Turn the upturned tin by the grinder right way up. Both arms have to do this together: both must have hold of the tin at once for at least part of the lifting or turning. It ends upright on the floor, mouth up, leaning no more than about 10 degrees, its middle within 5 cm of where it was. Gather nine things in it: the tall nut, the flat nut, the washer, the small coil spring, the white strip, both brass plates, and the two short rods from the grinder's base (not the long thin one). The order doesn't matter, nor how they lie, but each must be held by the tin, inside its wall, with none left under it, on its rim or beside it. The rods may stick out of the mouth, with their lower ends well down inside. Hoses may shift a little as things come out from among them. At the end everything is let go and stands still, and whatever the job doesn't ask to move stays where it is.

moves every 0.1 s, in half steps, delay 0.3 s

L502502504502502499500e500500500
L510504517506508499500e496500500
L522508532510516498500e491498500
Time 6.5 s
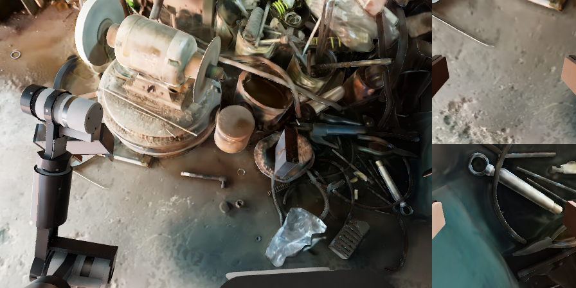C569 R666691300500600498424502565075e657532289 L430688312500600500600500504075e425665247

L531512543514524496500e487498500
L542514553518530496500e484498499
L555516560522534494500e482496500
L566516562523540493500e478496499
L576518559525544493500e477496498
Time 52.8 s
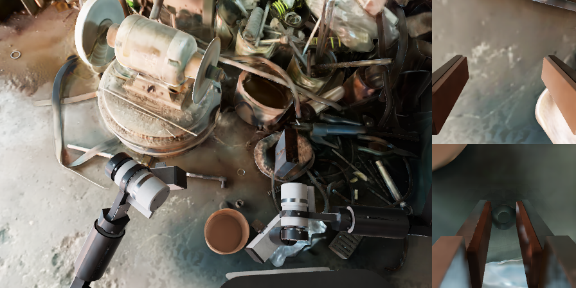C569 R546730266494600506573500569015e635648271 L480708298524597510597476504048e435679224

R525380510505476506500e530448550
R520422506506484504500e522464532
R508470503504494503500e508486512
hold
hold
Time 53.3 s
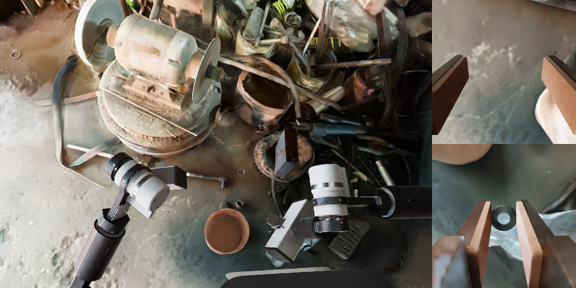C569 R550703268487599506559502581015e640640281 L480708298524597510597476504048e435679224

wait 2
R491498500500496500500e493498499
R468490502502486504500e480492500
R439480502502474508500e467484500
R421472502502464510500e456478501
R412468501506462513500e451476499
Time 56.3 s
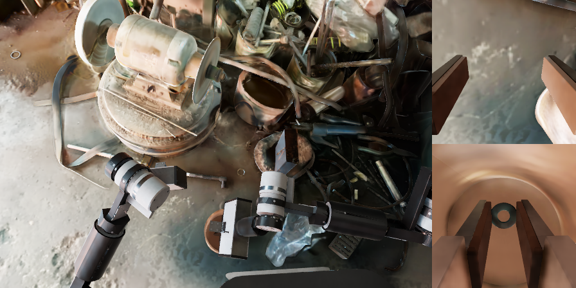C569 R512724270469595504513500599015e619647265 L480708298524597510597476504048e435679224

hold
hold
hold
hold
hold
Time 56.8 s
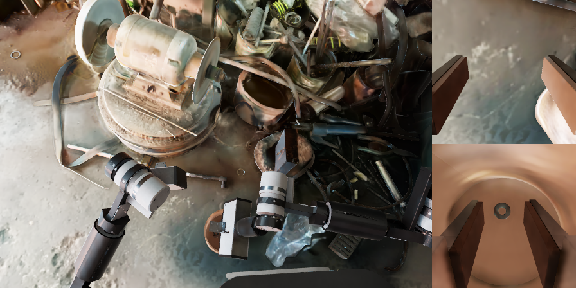C569 R512724269469595503512500599025e619647265 L480708298524597510597476504048e435679224

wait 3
R497484499e498498501
R497444499498500501500e498494505
R502398499496500500500e499488512
R510364502e499482516
R519344507e500480518
R532342512e500480518
R538362515504500503500e501482517
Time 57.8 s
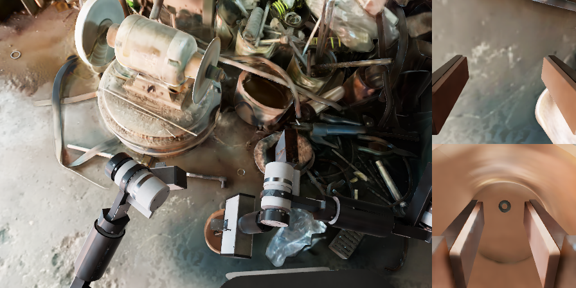C569 R513708269470595501512502599025e619645267 L480708298524597510597476504048e435679224

R535392514e502484514
R525436510503502501500e500490509
R509478505e501498502
hold
hold
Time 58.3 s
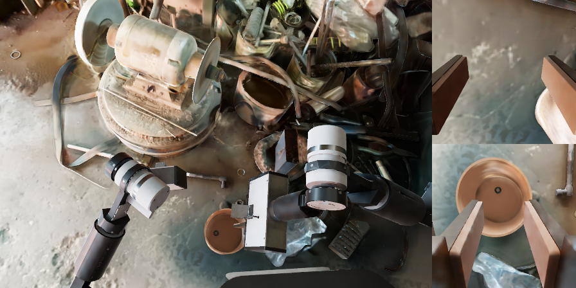C569 R523671272469595503512500599025e619640271 L480708298524597510597476504048e435679224

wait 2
R500500500498502501500e500500500
R498504505496508502500e499502498
R496510511496516500500e498502496
R497514512491524500500e496502495
R494516516489530501500e497506495
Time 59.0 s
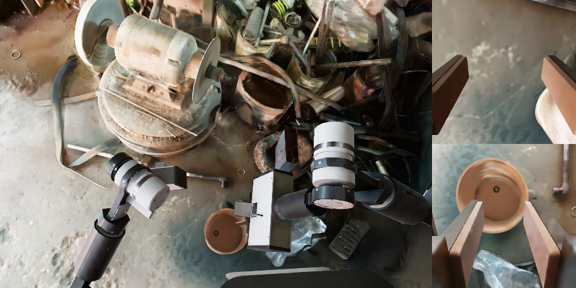C569 R523671273469595503514501599025e619640271 L480708298524597510597476504048e435679224

R493522519487536500500e497506493
R494526520484542499500e497506493
R496532524484546499500e498508492
R497536526482550500500e498510490
R498538525481554498500e498510490
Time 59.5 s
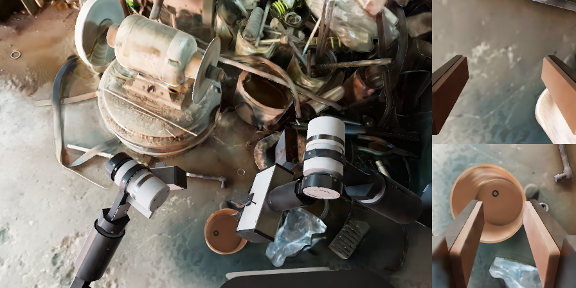C569 R522676278471596502546512588025e618642269 L480708298524597510597476504048e435679224

R501544526480556496500e497510488
R501546526479558499500e497512488
R504550522479560497500e499512487
R508554521480560494500e497510488
R509554520481562493500e497510488
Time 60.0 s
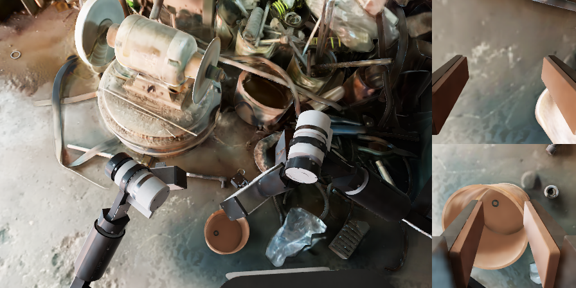C569 R521688285473596500584524549025e617644266 L480708298524597510597476504048e435679224

R510554517481560493500e497510488
R510556513481558493500e497510488
R513556509481558493500e499510487
R515556508483556492500e499510487
R516554506485552492500e499510487
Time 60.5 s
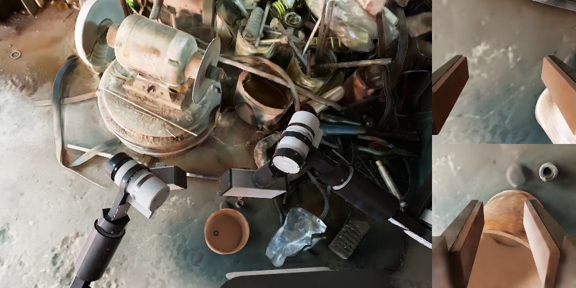C569 R524703290478598497597521488025e617647263 L480708298524597510597476504048e435679224

R516550501486548493500e499510489
R515546499488544493500e500508491
R516544497489540492500e498506492
R514538496490536493500e498506492
R512532497493530494500e499504494
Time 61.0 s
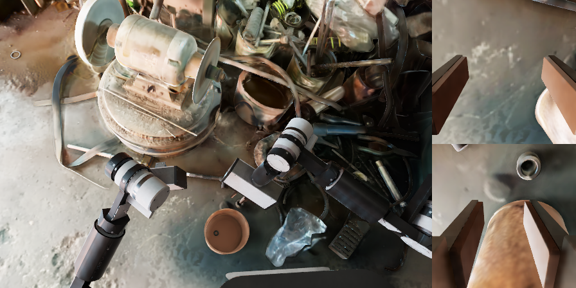C569 R527716292482598493582511444025e616649260 L480708298524597510597476504048e435679224

R509524496493522494500e497504495
R507518497494516496500e498502496
R504510498497510499500e501502497
Re502502499
hold
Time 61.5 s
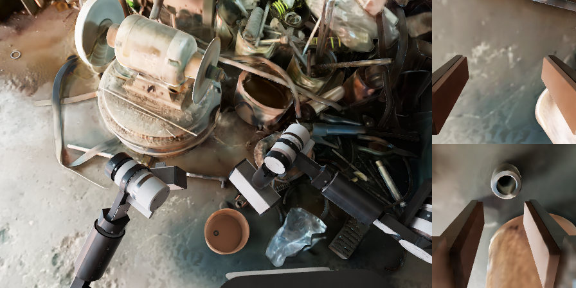C569 R531725291486599490563501423025e615650259 L480708298524597510597476504048e435679224

hold
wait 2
R500512500500500500514
R501522502500500500514
R502514499
R501514497
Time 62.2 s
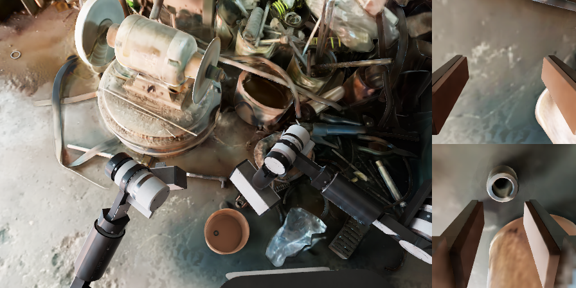C569 R531727291486598490561500421034e615651258 L480708298524597510597476504048e435679224

R500520500
R500514500e505492511
R500512500e506492513
R504516503
R500516500
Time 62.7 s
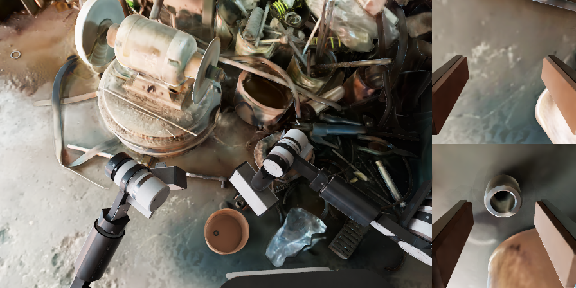C569 R531731291486598489561500421038e615651258 L480708298524597510597476504048e435679224

R500508500
R499506498
R499508498
R500504500500500500495
R500502500500500500495e503494507
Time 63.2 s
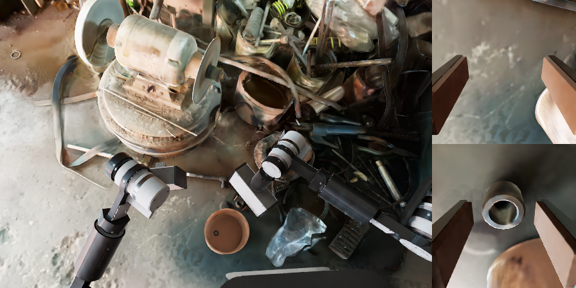C569 R531735291486598490561500421038e615650259 L480708298524597510597476504048e435679224

R500500500500500500492
R501500502500500500492
R500500500500500500492
R500500500500500500492
R500500500500500500492
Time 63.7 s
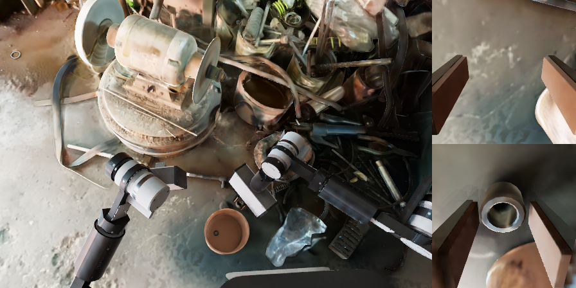C569 R531735291486598489561500421029e616649260 L480708298524597510597476504048e435679224

R500500500500500500495
R500500500500500500495
R500488500500500500506
R500476500
R500472500
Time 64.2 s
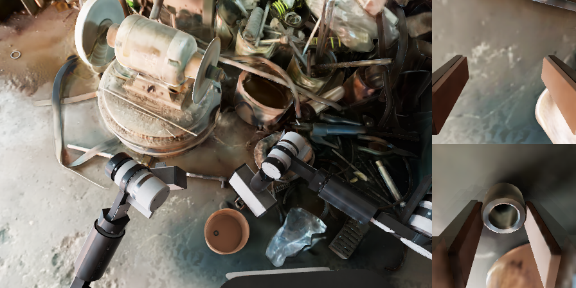C569 R531735291486598489561500421025e616649260 L480708298524597510597476504048e435679224

R500474500
R501486502
hold
hold
hold
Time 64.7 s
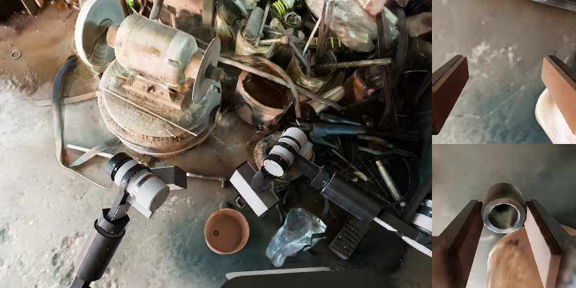C569 R531730291486598489561500421026e617649261 L480708298524597510597476504048e435679224

hold
R507470514498500501500e508496512
R523402544495504504500e529484537
R539354564497504508500e545478554
R537382551499502507500e538480544
R516454521e517492518
R503494505
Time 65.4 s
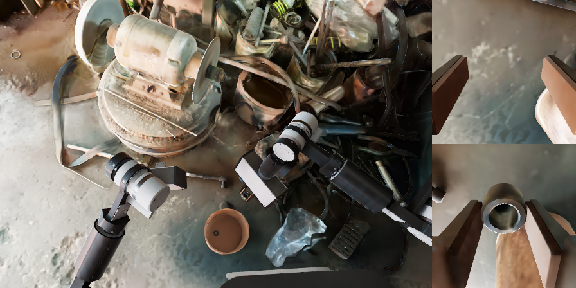C569 R536710298483598487560500420026e620647266 L480708298524597510597476504048e435679224

hold
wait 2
R484492485499502503500e497500499
R450476444498506510500e493502494
R419458397494506516500e490504489
R415452365490504516500e485502487
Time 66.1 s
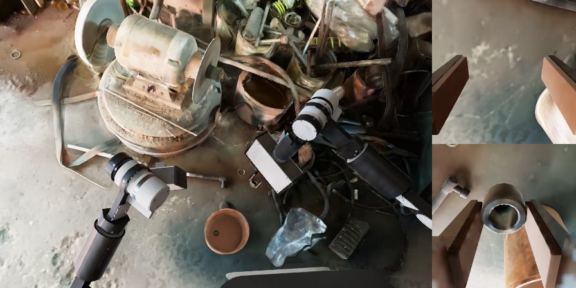C569 R538704301481597487559500419026e624645270 L480708298524597510597476504048e435679224

R431456367488504512500e486502489
R459472409490502507500e492502493
R487490467e496502497
R497498495
R500500500
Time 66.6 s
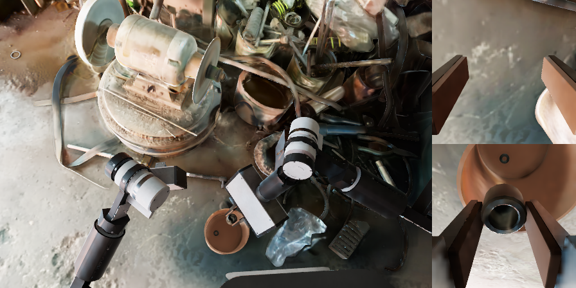C569 R519693270468593480554500416026e622646268 L480708298524597510597476504048e435679224

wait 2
R494520496500506500500e500504496
R479568492500522496500e494508487
R470616488501536488500e486510480
R473634484504540489500e482510475
R483620488506536493500e487512477
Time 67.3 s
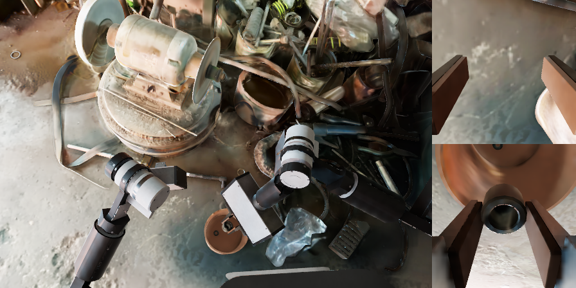C569 R516700269467593482547499412026e621647266 L480708298524597510597476504048e435679224

R495578494505522496500e491506485
R498528496501506497500e496502495
R499504498
hold
hold
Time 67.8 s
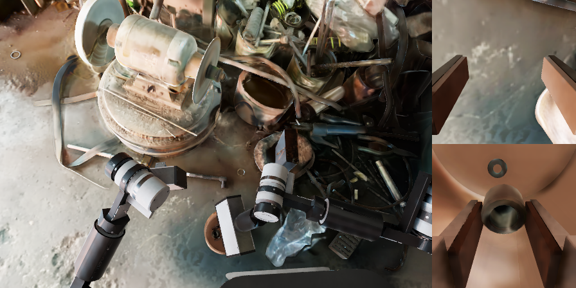C569 R511724267470595494522500403026e618649262 L480708298524597510597476504048e435679224

hold
R500500500500500500514
R500500500500500500505
hold
hold
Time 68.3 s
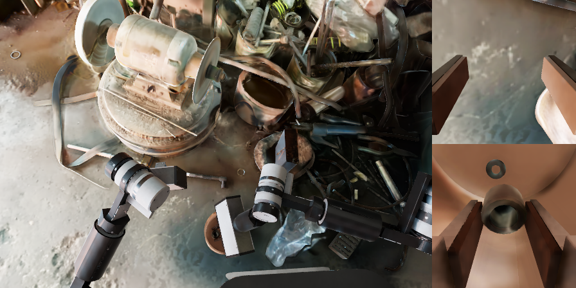C569 R511725267470595493522500403034e618649261 L480708298524597510597476504048e435679224

hold
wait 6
R502482504e506496508
R510438511499502503500e516482530
R520394515e528468551
R533378513e529456557
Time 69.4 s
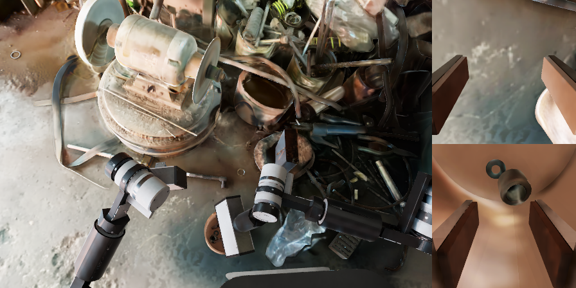C569 R511724267470595493522500403032e618648263 L480708298524597510597476504048e435679224

R537390507e526456552
R526430503502498499500e516470534
R511474504e503486512
R501496502
hold
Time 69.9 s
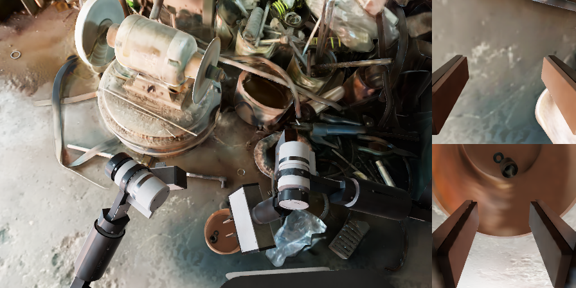C569 R519696269470595493522500403031e624640274 L480708298524597510597476504048e435679224

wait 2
R502500499502498499500e502496504
R507500497504488500500e509484515
R514502493508476503500e519470531
R526508494510466502500e528456542
R544512495511458499500e535440550
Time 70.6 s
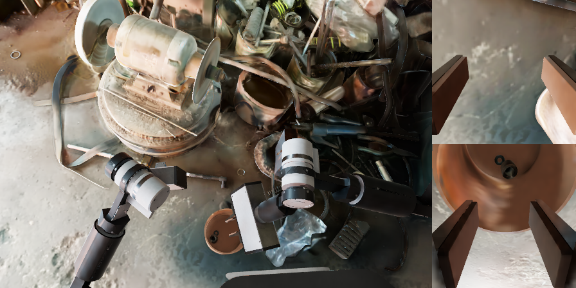C569 R519695268470595493525501403031e626637277 L480708298524597510597476504048e435679224

R563518497513454499500e544424557
R584524505511454495500e550410559
R605528517509456491500e553396557
R624526530507460490500e558384552
R641520547506466489500e561374544
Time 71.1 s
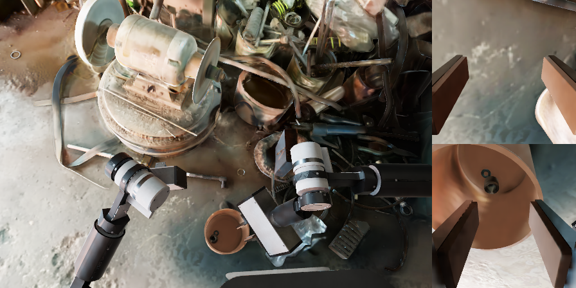C569 R530699266472595490559509419031e635622288 L480708298524597510597476504048e435679224

R651512558505476487500e560370534
R652502570503484488500e559368521
R650490580504492489500e555370509
R639478580507500490500e553378500
R628472579507504492500e547390491
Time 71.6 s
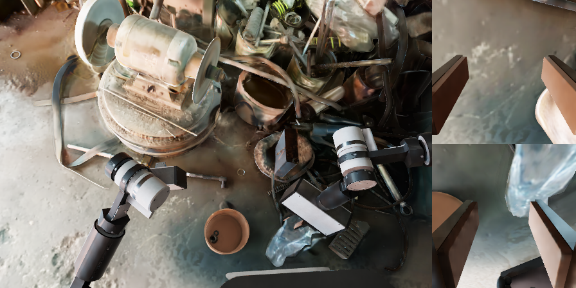C569 R566704275484598486582505443031e650590300 L480708298524597510597476504048e435679224

R610470574506506495500e540404486
R590470566507506497500e533422485
R567474548508506498500e525442486
R540484528505504497500e514468491
R516494510e505490497
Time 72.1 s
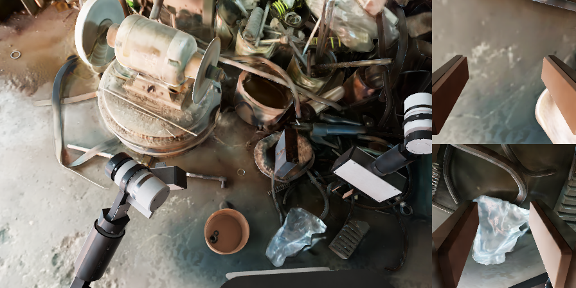C569 R599697295490599491581503442031e663561299 L480708298524597510597476504048e435679224

R504498503
hold
hold
hold
R533538504503490496500e498516505
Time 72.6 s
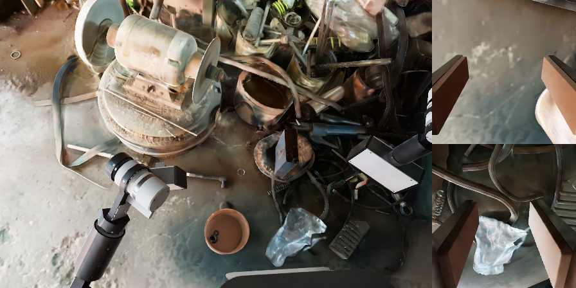C569 R606695300490599494580504440031e665556298 L480708298524597510597476504048e435679224

R601616508511460490500e490554516
R649656497513438485500e483578521
R621618485507450488500e484564514
R550546488502480495500e494528505
R509506496
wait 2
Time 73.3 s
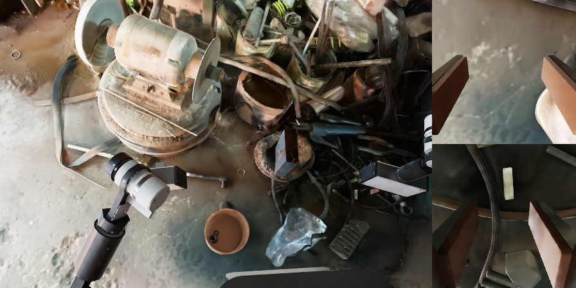C569 R631721300499600500596501473031e663568301 L480708298524597510597476504048e435679224

hold
R502512504500498500495
R504524509500496500495
R504516505500496500492
R504516503500496500492
R503522507500496500492
R503514505500498500492
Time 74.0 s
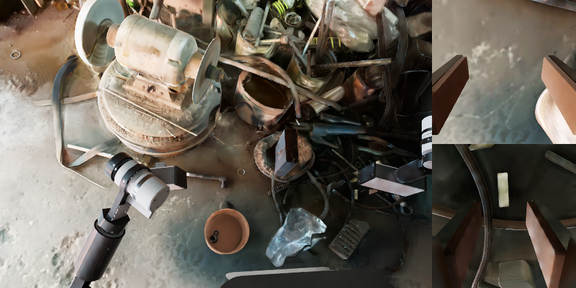C569 R632724301500600500597501476024e664571302 L480708298524597510597476504048e435679224

R503516505500498500492
R503524507500496500495
R502516504
R502514504500498500500
R503520505500496500500
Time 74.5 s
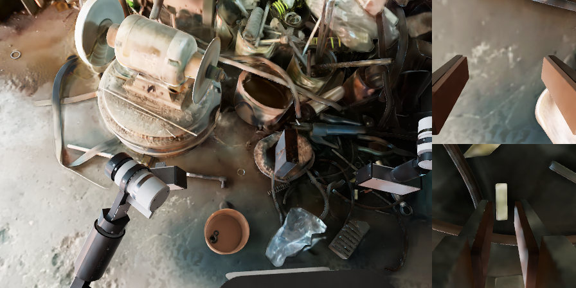C569 R632729303500600501598501479013e665575302 L480708298524597510597476504048e435679224

R504516503
R503514501
R500518500
R500514500
R500508500
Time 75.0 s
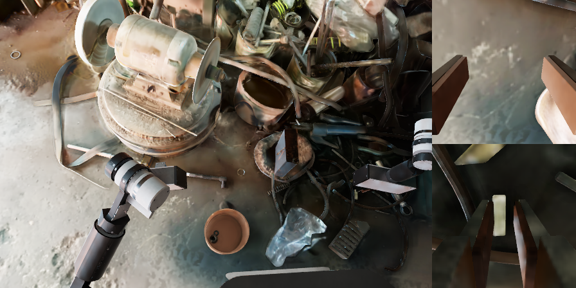C569 R633733304500600500598501481012e666580302 L480708298524597510597476504048e435679224

R500506500
R500504500
R498502501
R497500499500498500505
R497500499500498500505
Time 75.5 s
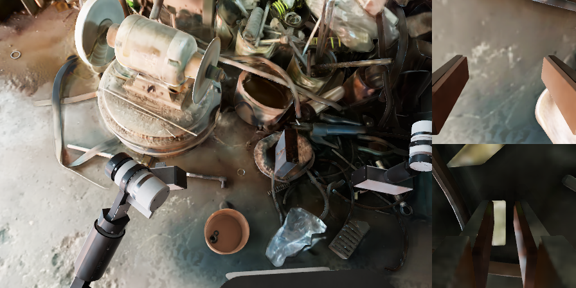C569 R633736304500600500598501481012e665583302 L480708298524597510597476504048e435679224

hold
hold
R500502500
R500504500
R500506500
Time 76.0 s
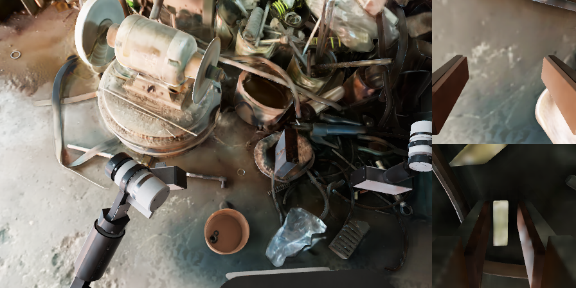C569 R633736304499600500598501482017e665583302 L480708298524597510597476504048e435679224

R500506500
R500504500500500500495
R500502500500500500495
R500500500500500500494
R500500500500500500495
R500500500500500500495
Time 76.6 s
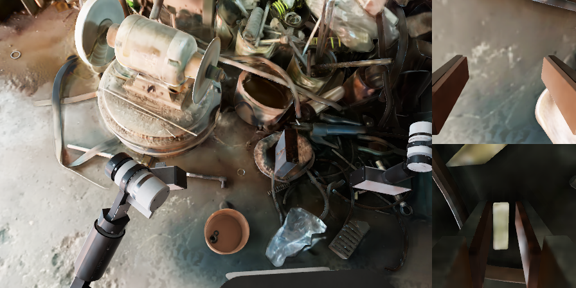C569 R633737304500600500598501481013e665584302 L480708298524597510597476504048e435679224

R500500500500500500495
hold
hold
hold
R500488500
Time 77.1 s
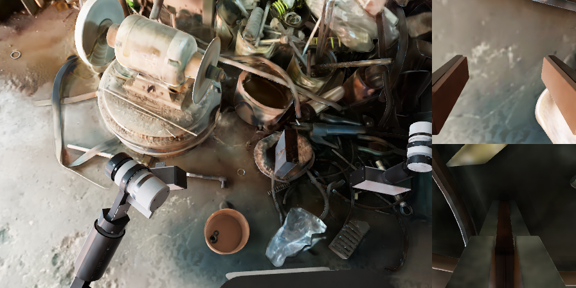C569 R633737304499600500598501481000e665584302 L480708298524597510597476504048e435679224

R500476500
R501472502
R501472502
R501486502
R498498501
R500500500
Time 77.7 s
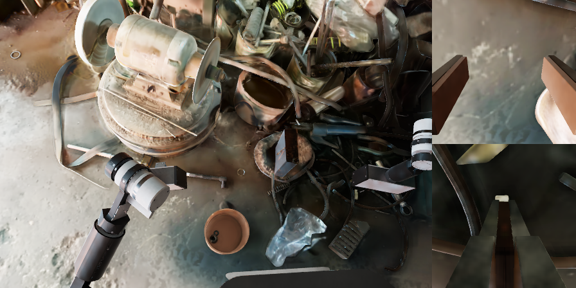C569 R633732304500600500598501482000e665580302 L480708298524597510597476504048e435679224

hold
R498490496500502500516
R497478493500504500516
R497476493500506500506
R497478493
R498476492500504500500
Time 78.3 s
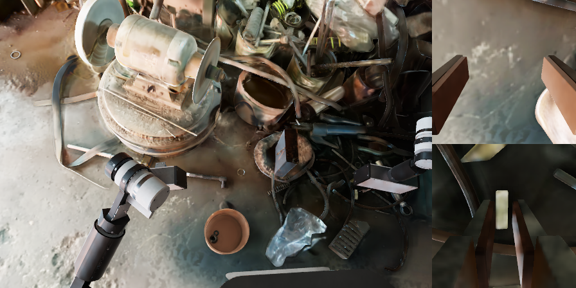C569 R632730303500600500598501481013e665577302 L480708298524597510597476504048e435679224

R498476492500506500500
R497478493500506500500
R497478493500506500500
R498486496
hold
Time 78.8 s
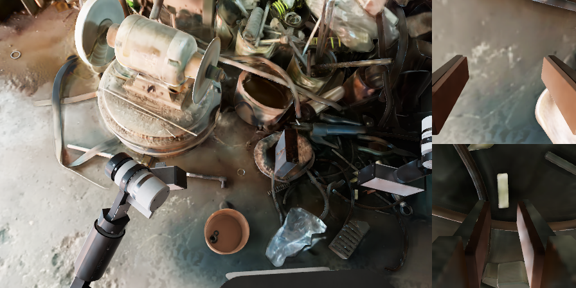C569 R632724301500600500597500476016e664571301 L480708298524597510597476504048e435679224

hold
hold
R502512504500498500496
R503522507500496500500
R502516504
R502516504500496500500
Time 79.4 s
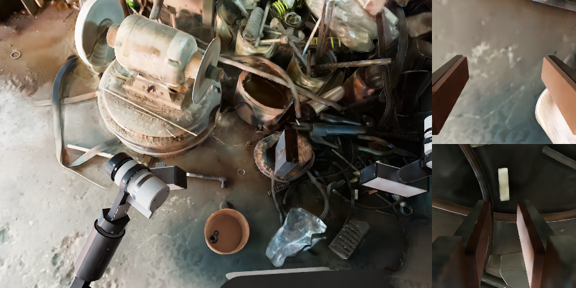C569 R631722300500600500597501474016e664569301 L480708298524597510597476504048e435679224

R503522507
R504516505
R503516505500496500500
R503522507500494500500
R502516504
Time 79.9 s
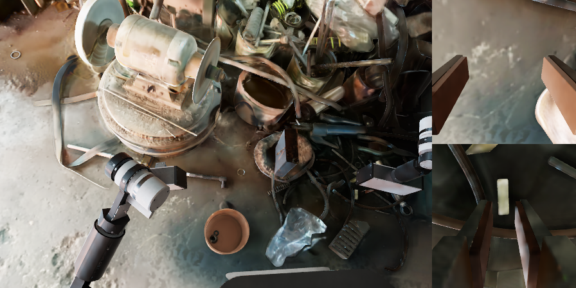C569 R632727302500600500597501477014e664574302 L480708298524597510597476504048e435679224

R502516504500498500500
R503520505500496500500
R502514504
R500514500
R500518500
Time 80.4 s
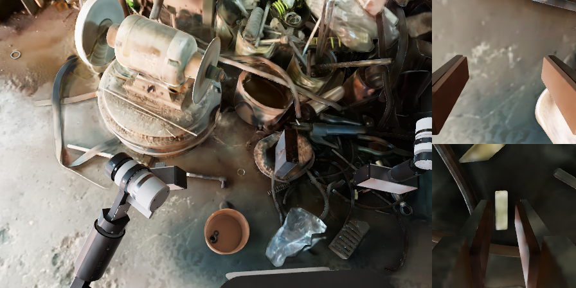C569 R633732303500600500598501481014e665578302 L480708298524597510597476504048e435679224

R502514499
R502508499
R500506500
R498504501
hold
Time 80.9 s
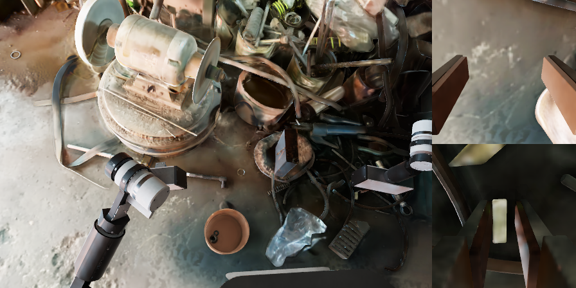C569 R633735304500600500598500481014e666582302 L480708298524597510597476504048e435679224

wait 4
R499502498
R499504498
R500504500
R500504500
R500504500
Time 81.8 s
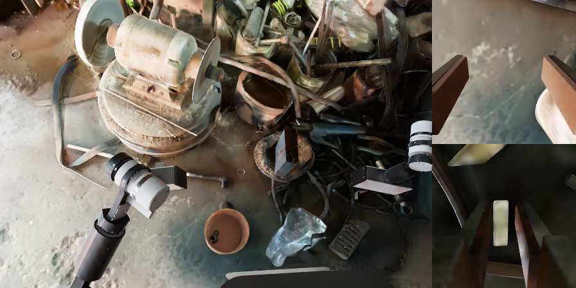C569 R633736304500600500598500481014e665583302 L480708298524597510597476504048e435679224

R500504500
R500504500500500500495
R500502500500500500495
R500500500500500500495
R500500500500498500495
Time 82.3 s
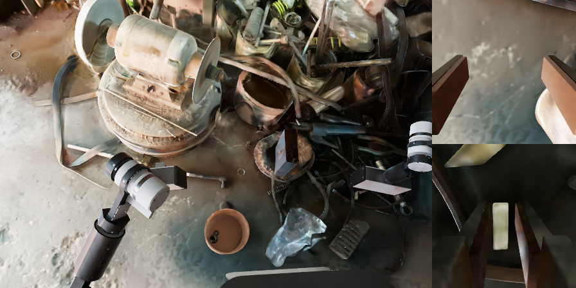C569 R633737304500600500598501481012e665584302 L480708298524597510597476504048e435679224

hold
hold
hold
hold
R500488500
